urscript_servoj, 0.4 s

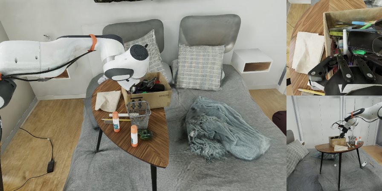R joints -14 55 15 -56 22 113 98, 815 49 88, 15 54 -83, 94 -34 -5, 23. Camera 462 -728 652, 38 72 -58, 88 -47 0
servoj([-0.2441, 0.9559, 0.2676, -0.9777, 0.3904, 1.9722, 1.7189])
rq_move(188)

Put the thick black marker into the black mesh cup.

servoj([-0.2471, 1.0193, 0.2846, -0.9171, 0.4109, 1.9882, 1.6917])
